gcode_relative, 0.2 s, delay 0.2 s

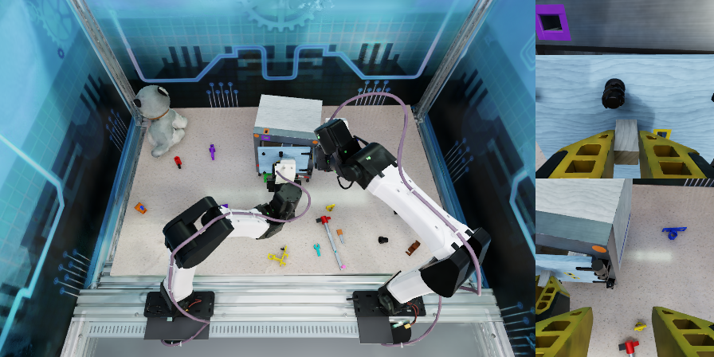R 343 -125 279, 68 3 -74, 5 -100 0, 39. L 385 -3 169, 99 0 -10, 0 -100 0, 15. Camera -151 34 984, 51 1 -86, 0 -100 -1

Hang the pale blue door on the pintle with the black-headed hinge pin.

T1 G91 G1 X-0.1 Y0.5 Z0.3 A0.0 B0.0 C0.0 S40.0
T2 G91 G1 X-0.1 Y-0.2 Z-0.7 A0.0 B0.2 C0.1 S0.0
